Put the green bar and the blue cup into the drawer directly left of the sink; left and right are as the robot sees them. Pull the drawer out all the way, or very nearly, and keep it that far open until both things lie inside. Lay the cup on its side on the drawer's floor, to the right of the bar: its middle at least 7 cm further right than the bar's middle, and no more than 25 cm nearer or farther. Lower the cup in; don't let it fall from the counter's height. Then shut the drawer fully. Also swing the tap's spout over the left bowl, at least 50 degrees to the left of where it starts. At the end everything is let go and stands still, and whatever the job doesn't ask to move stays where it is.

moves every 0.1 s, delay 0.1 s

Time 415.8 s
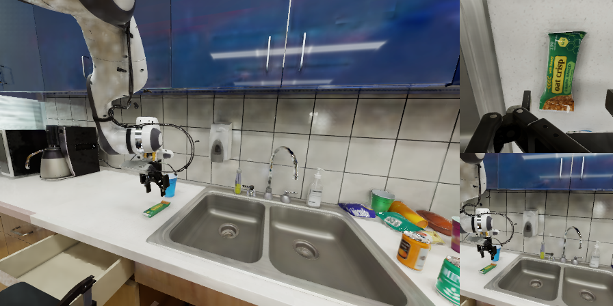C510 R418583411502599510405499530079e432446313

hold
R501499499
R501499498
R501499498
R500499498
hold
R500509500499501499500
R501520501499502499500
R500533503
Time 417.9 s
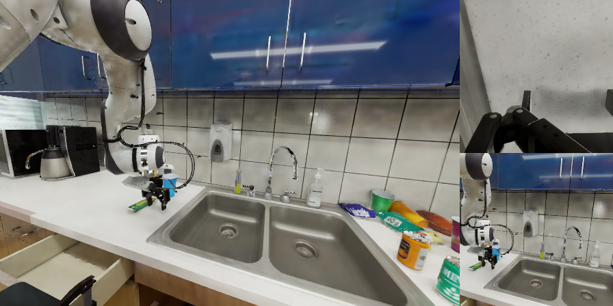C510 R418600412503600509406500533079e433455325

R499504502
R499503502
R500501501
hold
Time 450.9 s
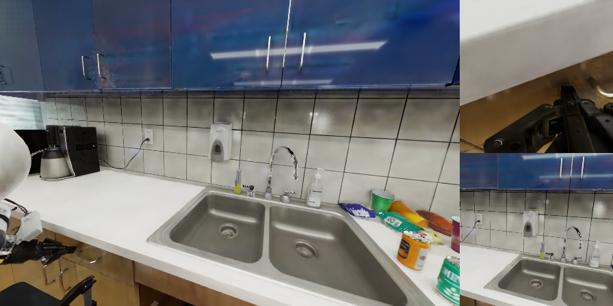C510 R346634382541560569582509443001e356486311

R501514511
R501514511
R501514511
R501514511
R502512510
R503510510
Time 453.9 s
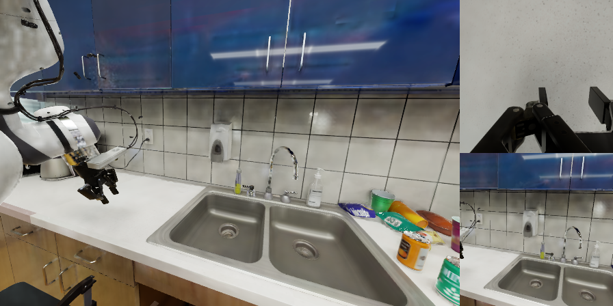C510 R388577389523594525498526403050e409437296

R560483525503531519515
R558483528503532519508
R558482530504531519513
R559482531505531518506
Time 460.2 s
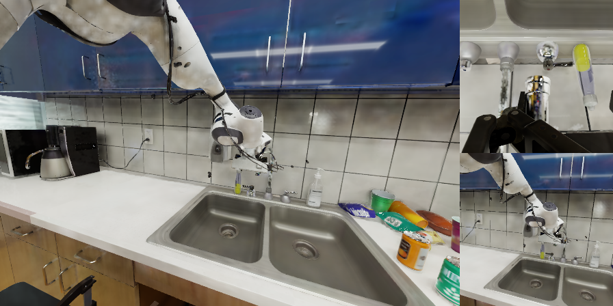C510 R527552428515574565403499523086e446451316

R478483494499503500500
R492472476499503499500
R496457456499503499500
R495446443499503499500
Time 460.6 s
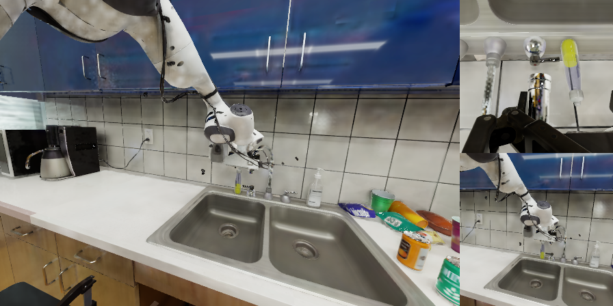C510 R522549430516574566403499524086e443449314

R488448445
R481456451
R479473464498500503500
R482488475498500503500
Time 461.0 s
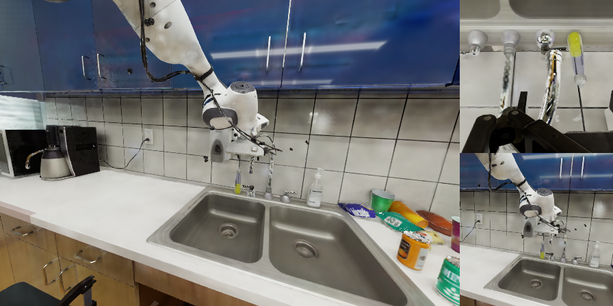C510 R523534419518573566403501526086e439441303

R486498483498501502500
R490503488
R493503491
R495501492
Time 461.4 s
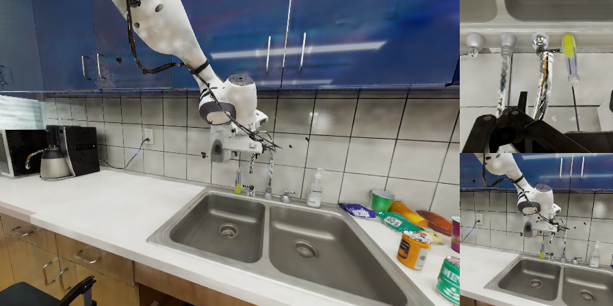C510 R520532415517574566403500525086e437439299

R496498493
R497497494
R499497496
R500498498
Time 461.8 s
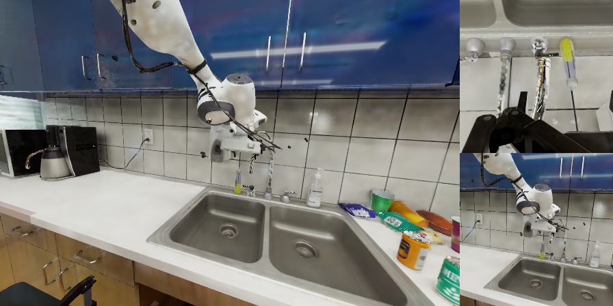C510 R519533414517575565403499526086e436438298

hold
hold
R502501501
R502501502
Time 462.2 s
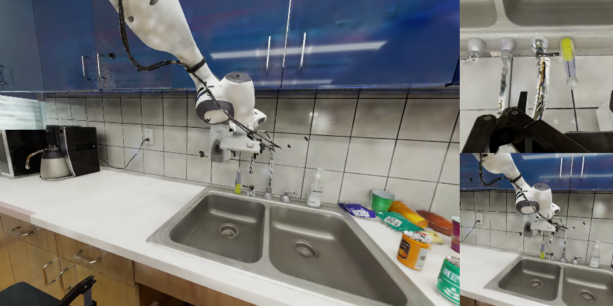C510 R518532413517574565404500526086e436438297

R502501502
R502501502
R502501502
R502501502
R502501502
R501501502
R501501502
R502501502
R502501502
R501500502
R501500502
R501499502
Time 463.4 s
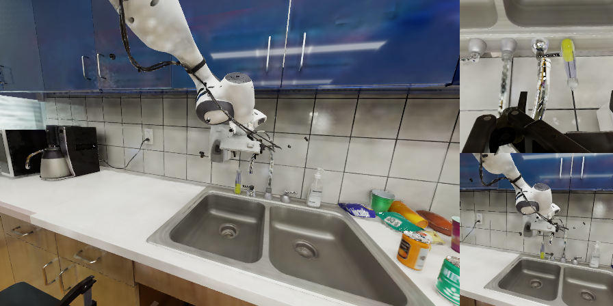C510 R519532413517575564404500526086e436438297

hold
hold
hold
hold
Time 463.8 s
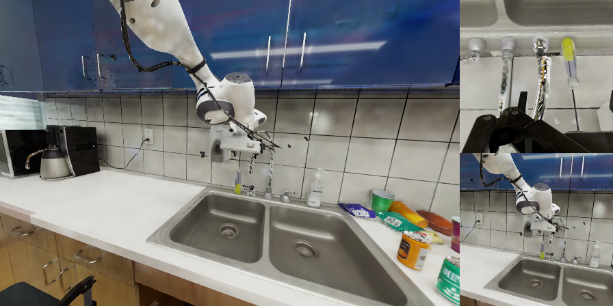C510 R519532413518574564404500526086e436438297

done
